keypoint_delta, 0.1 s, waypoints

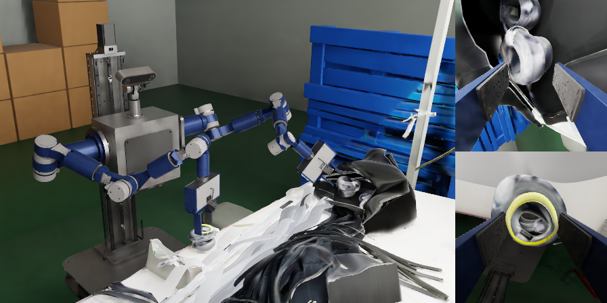R -82 789 1417, -1 100 -1, -49 -1 -87, 59. L 440 766 1783, 68 67 30, -61 74 -28, 50. Base. Camera 869, 0 34 94, 100 0 0

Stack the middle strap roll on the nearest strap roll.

R499507500498500496503501505 L500499499499501500500501500 B500500500
